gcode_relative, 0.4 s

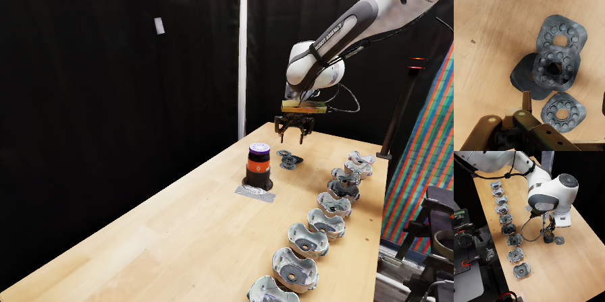R 645 -111 82, -1 0 -100, 86 51 0, 68. Camera 338 646 442, 57 -68 -46, -77 -64 0

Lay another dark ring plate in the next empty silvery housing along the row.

G91 G1 X-3.8 Y8.2 Z-37.6 A-0.1 B0.0 C-12.8 S67.5
